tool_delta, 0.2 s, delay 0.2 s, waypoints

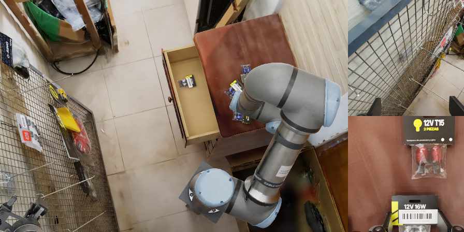R 415 1752 453, 0 100 0, 100 0 -5, 61. L -392 1152 12, -39 88 29, 58 -1 82, 87. Camera 1764, 0 97 24, 100 0 0

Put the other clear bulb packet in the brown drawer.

R500495485500500500497
